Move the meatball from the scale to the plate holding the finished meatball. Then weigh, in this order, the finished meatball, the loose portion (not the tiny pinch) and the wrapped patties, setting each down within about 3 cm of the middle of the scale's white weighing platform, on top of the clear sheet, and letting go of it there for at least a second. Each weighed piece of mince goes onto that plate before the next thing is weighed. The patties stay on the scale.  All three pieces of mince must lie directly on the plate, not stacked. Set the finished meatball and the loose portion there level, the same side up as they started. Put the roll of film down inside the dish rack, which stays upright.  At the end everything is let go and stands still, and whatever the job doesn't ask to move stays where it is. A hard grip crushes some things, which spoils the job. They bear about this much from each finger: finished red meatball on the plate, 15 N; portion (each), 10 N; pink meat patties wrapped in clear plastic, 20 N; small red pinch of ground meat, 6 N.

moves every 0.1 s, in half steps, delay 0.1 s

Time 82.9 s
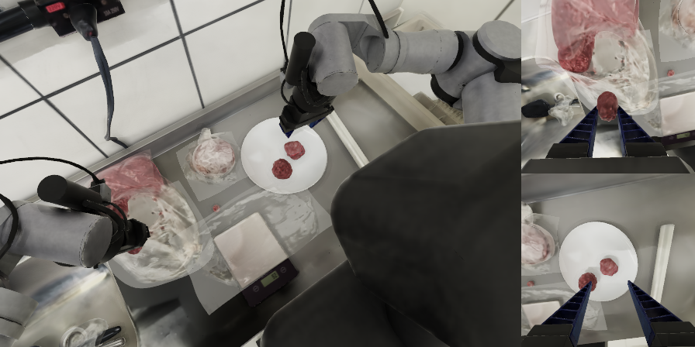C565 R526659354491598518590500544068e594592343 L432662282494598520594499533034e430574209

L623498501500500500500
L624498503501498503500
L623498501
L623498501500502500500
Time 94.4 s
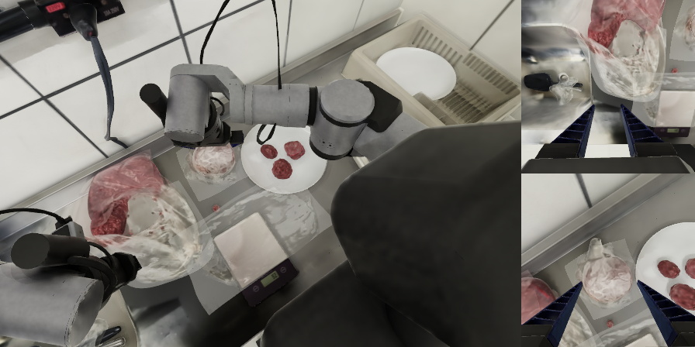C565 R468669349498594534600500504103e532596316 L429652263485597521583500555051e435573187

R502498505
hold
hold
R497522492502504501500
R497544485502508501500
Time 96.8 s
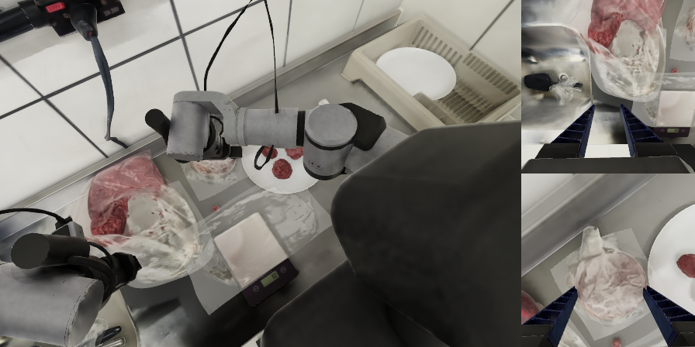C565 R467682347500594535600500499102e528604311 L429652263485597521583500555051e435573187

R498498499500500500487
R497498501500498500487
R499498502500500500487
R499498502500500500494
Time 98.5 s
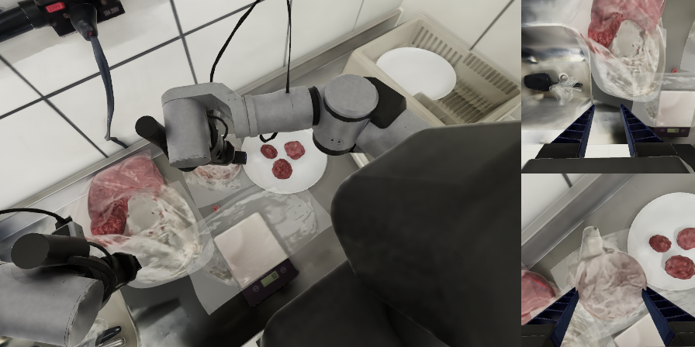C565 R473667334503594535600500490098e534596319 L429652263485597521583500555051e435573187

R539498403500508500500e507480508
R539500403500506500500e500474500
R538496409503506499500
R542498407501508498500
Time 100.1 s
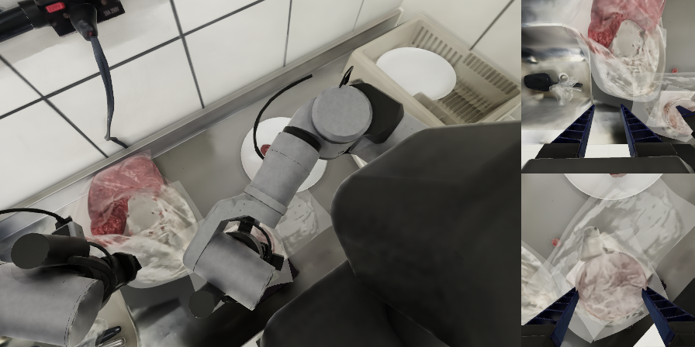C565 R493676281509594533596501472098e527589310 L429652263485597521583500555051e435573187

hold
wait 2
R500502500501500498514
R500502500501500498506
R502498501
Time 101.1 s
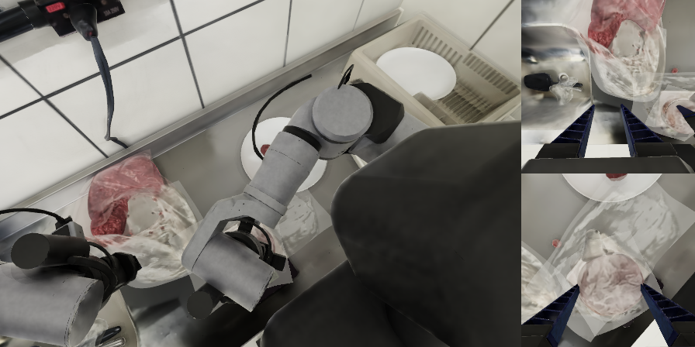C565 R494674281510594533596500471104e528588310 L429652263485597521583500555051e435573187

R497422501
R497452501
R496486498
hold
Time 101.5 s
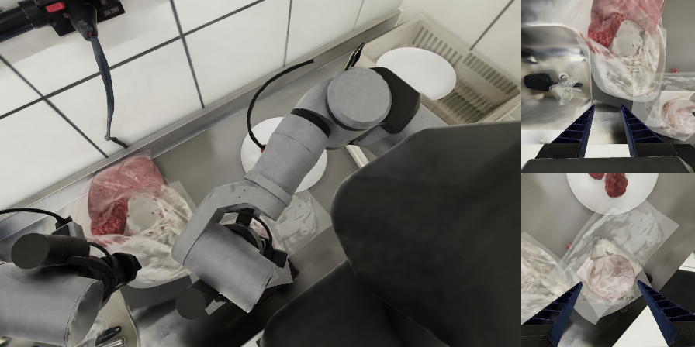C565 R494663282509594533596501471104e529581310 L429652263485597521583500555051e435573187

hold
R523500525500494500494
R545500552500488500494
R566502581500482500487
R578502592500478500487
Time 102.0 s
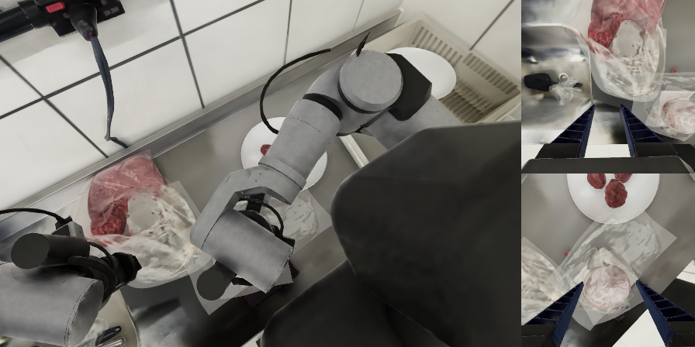C565 R499663289507594534597501477096e536580318 L429652263485597521583500555051e435573187

R585504598501478498487
R584504595499478497487
R584504595498480499487
R584504595500480500487
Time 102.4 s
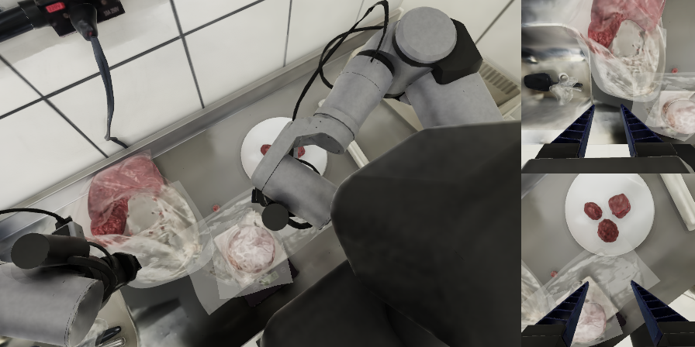C565 R516663310501594535600501494077e558578334 L429652263485597521583500555051e435573187

R585504593501480498487
R585504593499480497491
R584504595498482499500
R584504595498482499500e651512486
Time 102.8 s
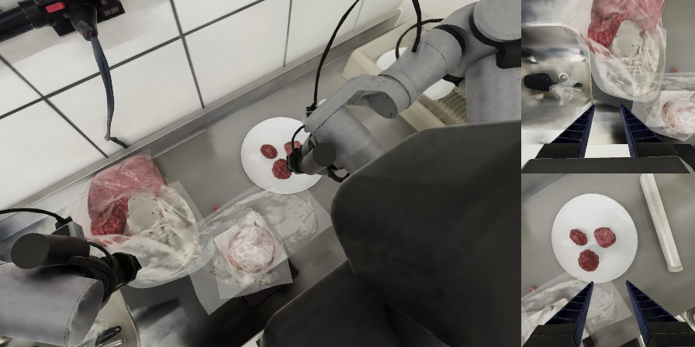C565 R533663331496594535599500511062e588577340 L429652263485597521583500555051e435573187

R584504595500482500500e639510471
R581502596499484502500
R582500599500484500500
R584502600500484500500
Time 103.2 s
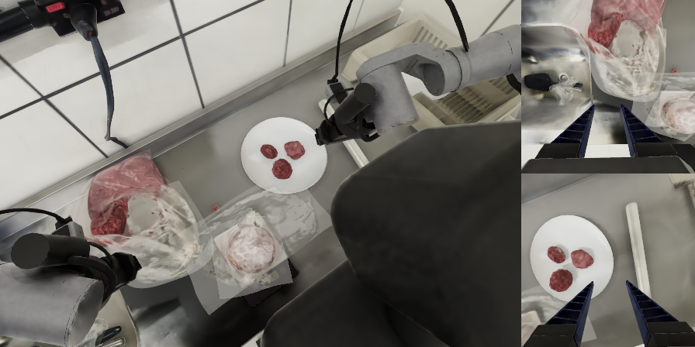C565 R549663351490594533596500527061e616577334 L429652263485597521583500555051e435573187

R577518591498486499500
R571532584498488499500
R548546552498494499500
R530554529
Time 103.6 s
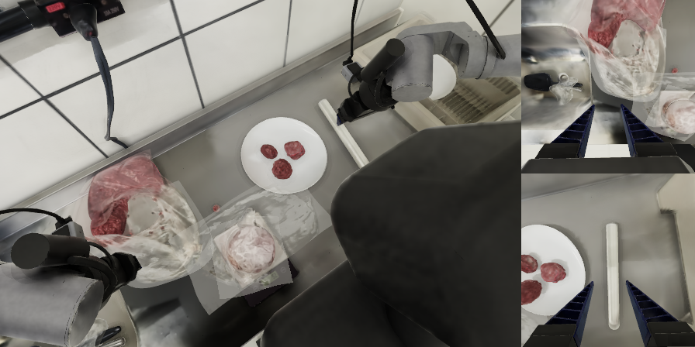C565 R563667369486594532592500539061e627577327 L429652263485597521583500555051e435573187

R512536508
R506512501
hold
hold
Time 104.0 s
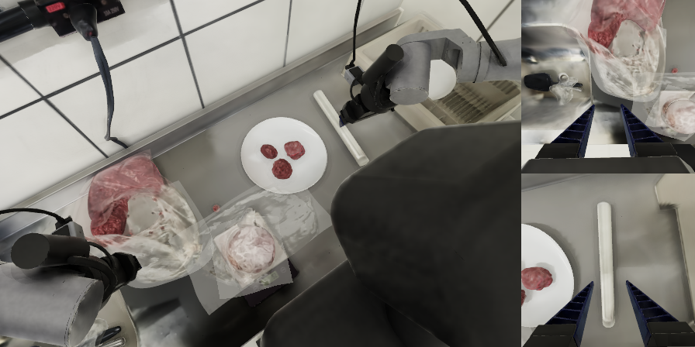C565 R566673371487594531592500538061e628578327 L429652263485597521583500555051e435573187

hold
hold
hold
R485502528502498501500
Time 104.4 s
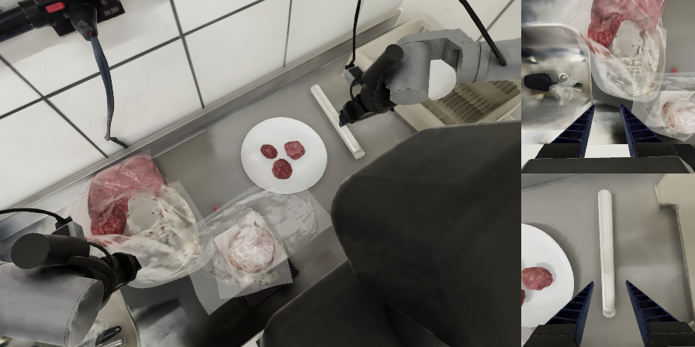C565 R566673371487594531592500538061e627578328 L429652263485597521583500555051e435573187

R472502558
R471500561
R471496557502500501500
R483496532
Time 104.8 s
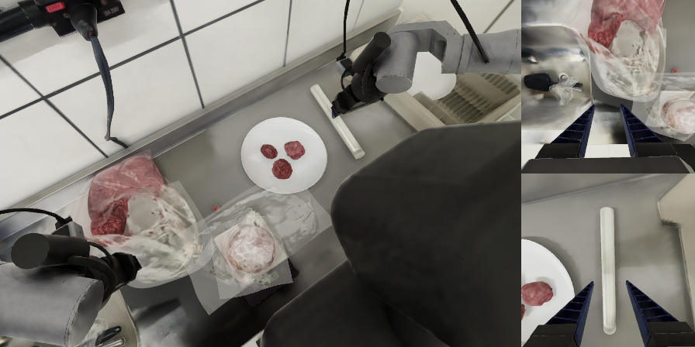C565 R561674381486594532592500540061e622581332 L429652263485597521583500555051e435573187

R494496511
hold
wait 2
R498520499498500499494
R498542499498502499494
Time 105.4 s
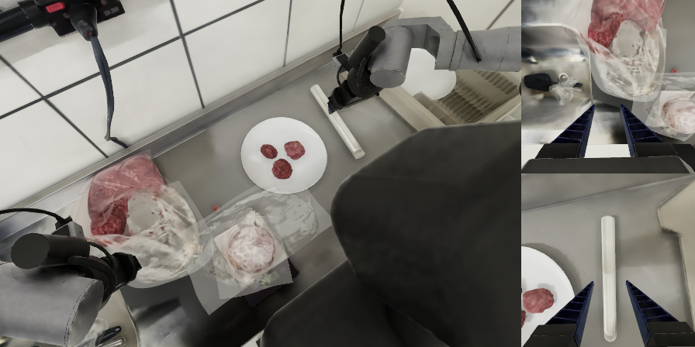C565 R559674383486594532592500540060e620582333 L429652263485597521583500555051e435573187

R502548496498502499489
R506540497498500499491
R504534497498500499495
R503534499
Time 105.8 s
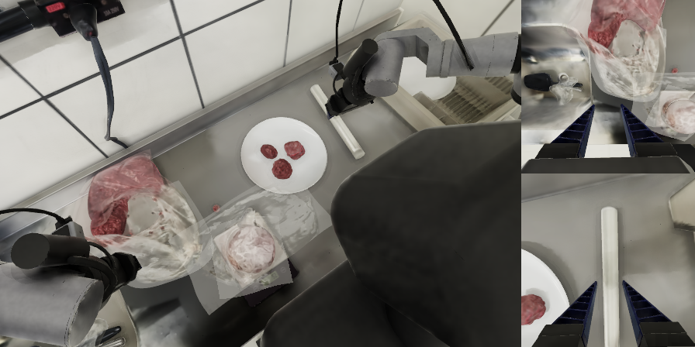C565 R559682383486594531592500540048e618585335 L429652263485597521583500555051e435573187

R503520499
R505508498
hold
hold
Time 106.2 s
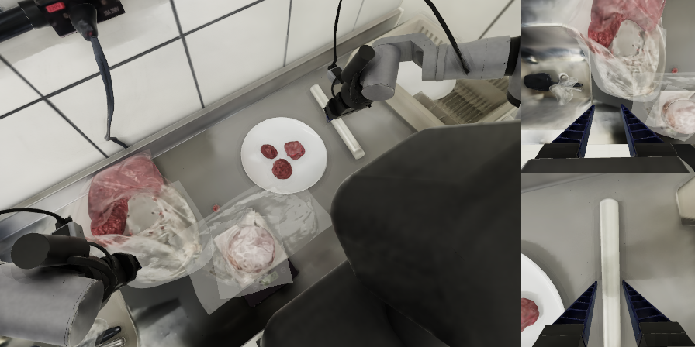C565 R559685383486594531592500540048e617586336 L429652263485597521583500555051e435573187

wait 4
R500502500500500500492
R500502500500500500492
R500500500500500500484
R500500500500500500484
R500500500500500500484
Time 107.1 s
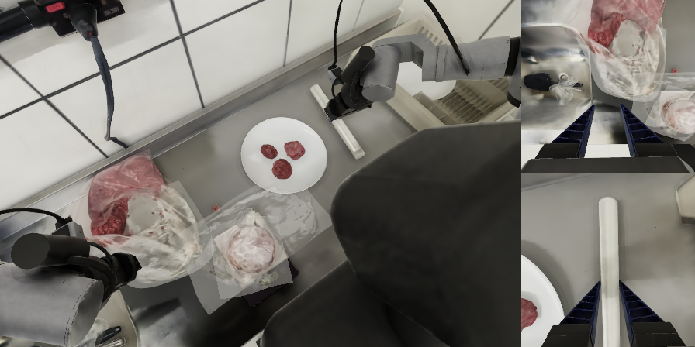C565 R559685383487594531592500540033e617586336 L429652263485597521583500555051e435573187

R500500500500500500484
R500500500500500500492
R502466501500500500492
R504432502500500500492
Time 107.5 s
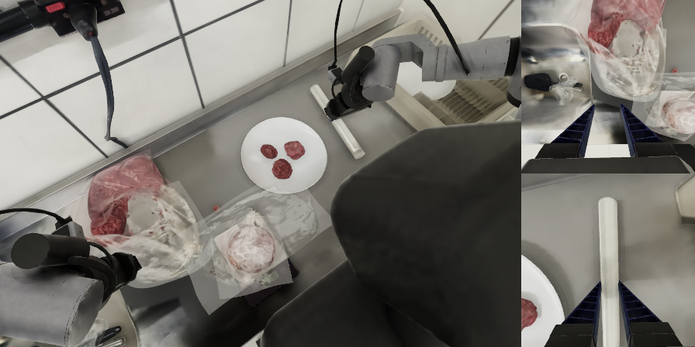C565 R560684383487594530592500539031e618585335 L429652263485597521583500555051e435573187

R498394508504500500490
R497378505
R515380515504498497490
R537388524505498494490
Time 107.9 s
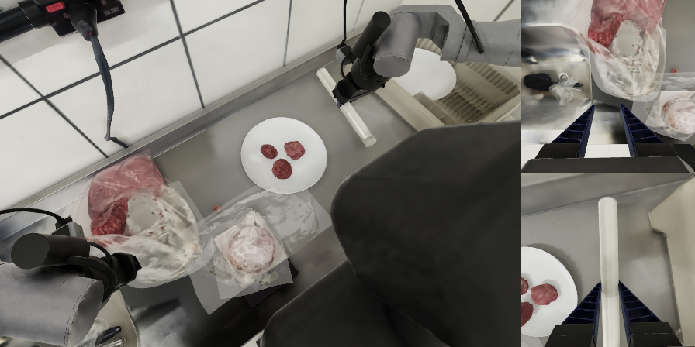C565 R562664383489594531592498539031e621579331 L429652263485597521583500555051e435573187

R573428542505500494490
R597464552506500497490
R615490553504504493490
R616500551504504493490
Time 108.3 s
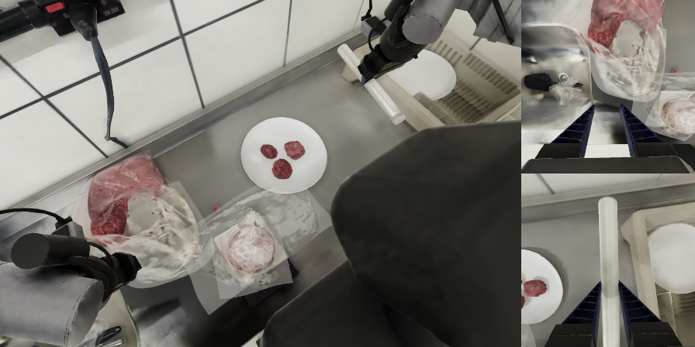C565 R578651392493594535591492541031e627575326 L429652263485597521583500555051e435573187

R613500552503502495490
R617500552504502493490
R615498553504504493490
R616500551503504495490
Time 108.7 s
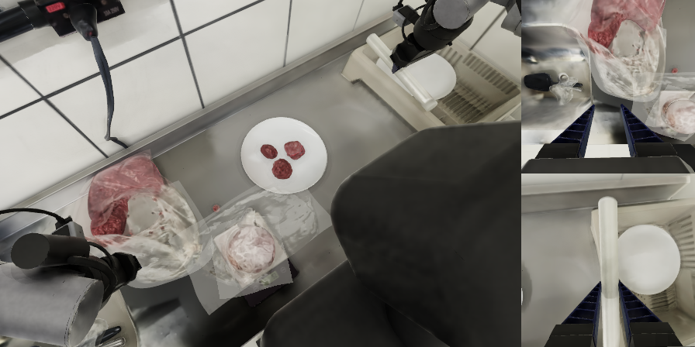C565 R602652403498593537590486541031e631575323 L429652263485597521583500555051e435573187

R616498553504504493490
R619500553504504493490
R605502550503502495490
R604504547
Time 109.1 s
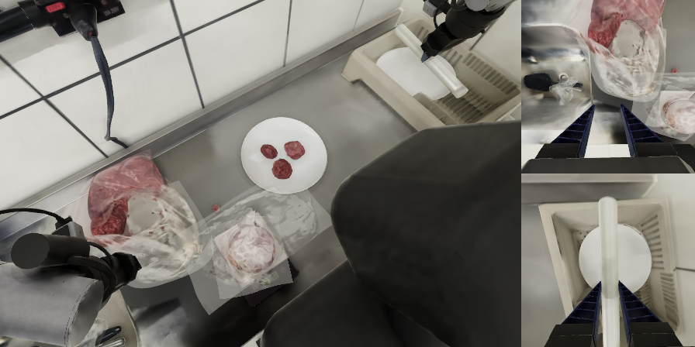C565 R626652413503592539589480540031e630577325 L429652263485597521583500555051e435573187

R576512535e478542529
R561518522e481542524
R525514513
R506502505
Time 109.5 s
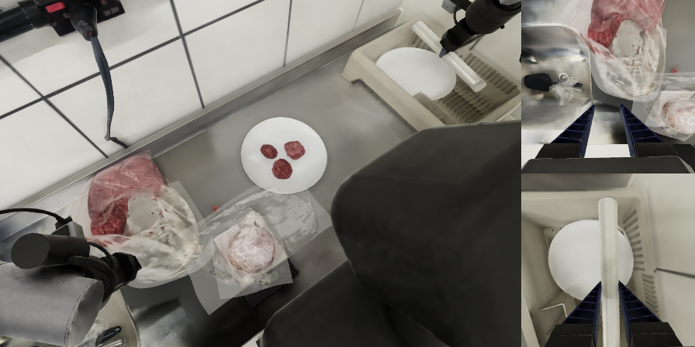C565 R640654419505592539589479540031e625584330 L429652263485597521583500555051e435573187

hold
R496500500
R495500502
R496498503
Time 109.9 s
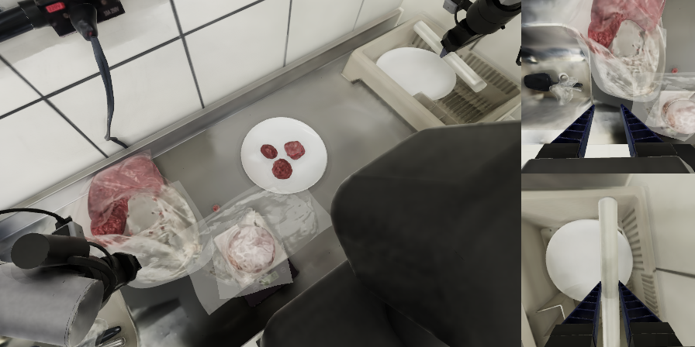C565 R641655420505592539590479539031e624585331 L429652263485597521583500555051e435573187

hold
hold
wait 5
R483526498
R466552496
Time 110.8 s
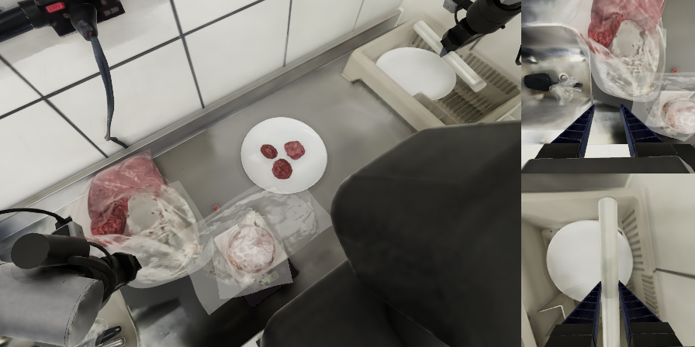C565 R640655420504592540590479539031e624585331 L429652263485597521583500555051e435573187

R476572490
R495574493
R503562495
R501544494
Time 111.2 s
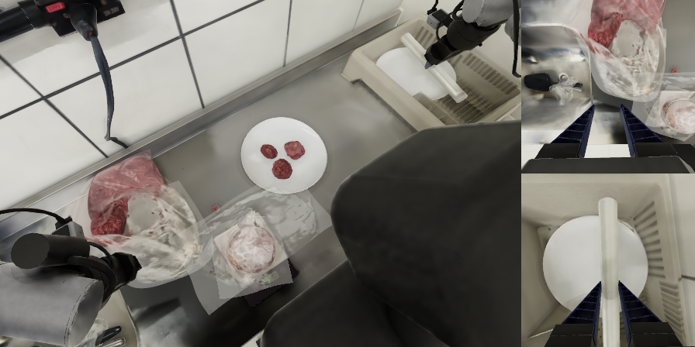C565 R635668420504592540590480539031e625588331 L429652263485597521583500555051e435573187

R506532497
R506530497
R504518497
R506506497
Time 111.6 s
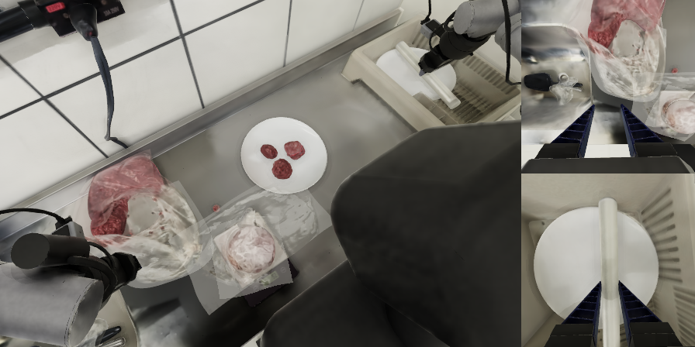C565 R635674420503592540590480539031e625591332 L429652263485597521583500555051e435573187

R506504497
R506504497
R505504496
R505504496
R504504497
hold
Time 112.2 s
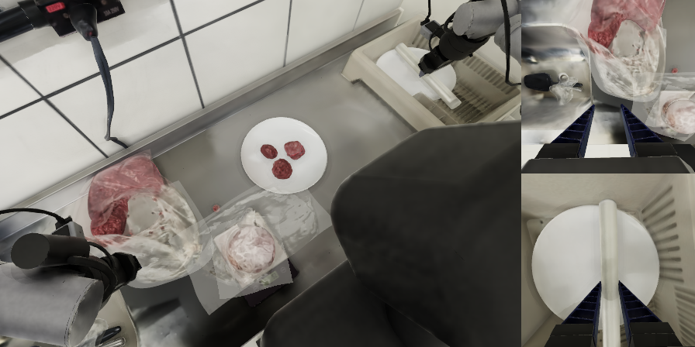C565 R635674420504592539590480539031e625591332 L429652263485597521583500555051e435573187

hold
hold
hold
R500500500502500501524
R500502500502500501524
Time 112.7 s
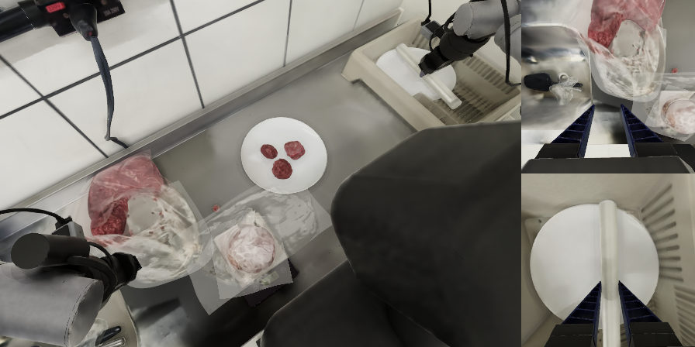C565 R636675420504592539590479539035e625591332 L429652263485597521583500555051e435573187

R500502500500500500516
hold
R497470487
R497438476
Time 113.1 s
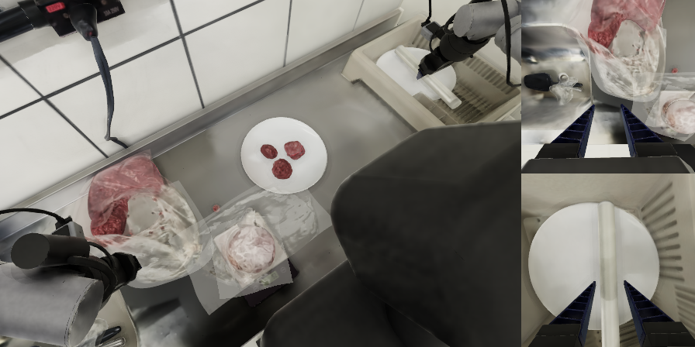C565 R636674419504592539590480539054e626590330 L429652263485597521583500555051e435573187

R484412465501504503500
R467404458500508509500
R442404459501514516500
R428412461499522520500
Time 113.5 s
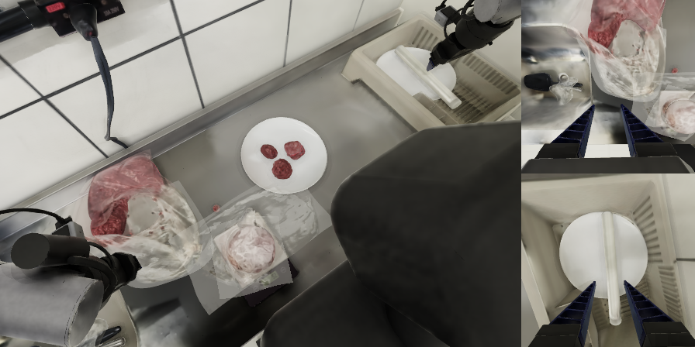C565 R632657411503592539593484532054e632579323 L429652263485597521583500555051e435573187

R421426466499518520500
R429434472501518516500
R446450479501514512500
R457462487500508509500
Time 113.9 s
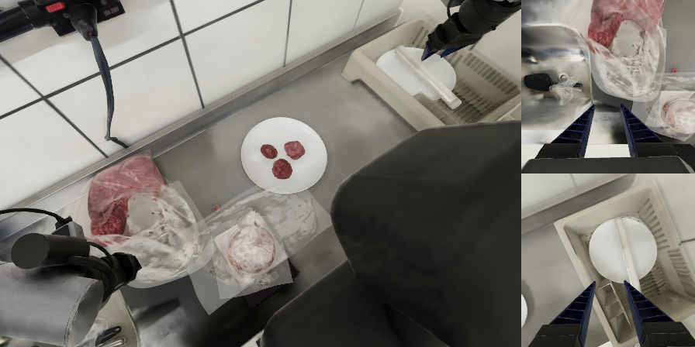C565 R618642403497593537598496517054e635573318 L429652263485597521583500555051e435573187

R479480493500504504500
R491492500
hold
hold
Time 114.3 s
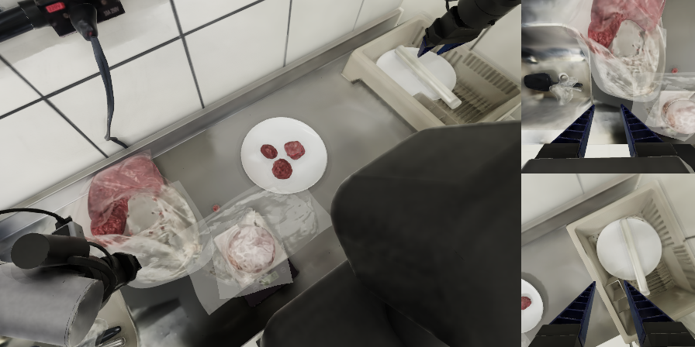C565 R614639402495593537599499515054e635572317 L429652263485597521583500555051e435573187

hold
hold
hold
hold
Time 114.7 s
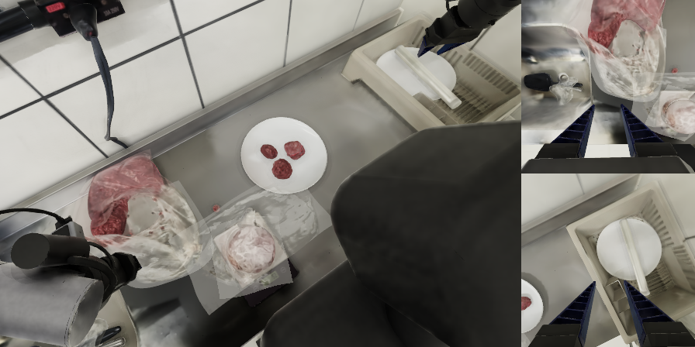C565 R614639402495593537599499515054e635572317 L429652263485597521583500555051e435573187

hold
hold
hold
hold
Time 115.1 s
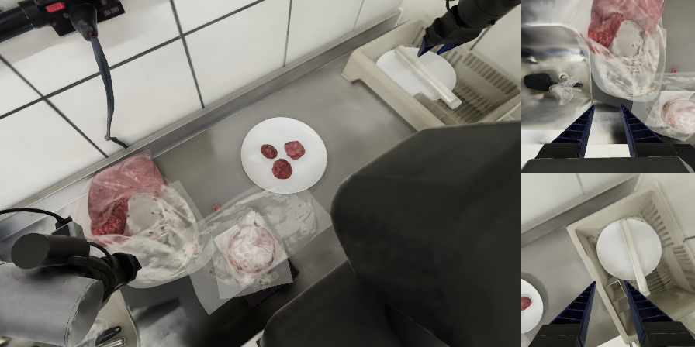C565 R614639402495593538599499515054e635572317 L429652263485597521583500555051e435573187

hold
hold
hold
hold
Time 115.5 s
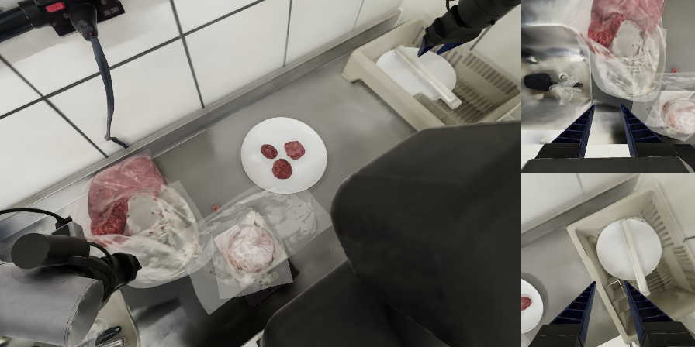C565 R614639402495593538599499515054e635572317 L429652263485597521583500555051e435573187

done
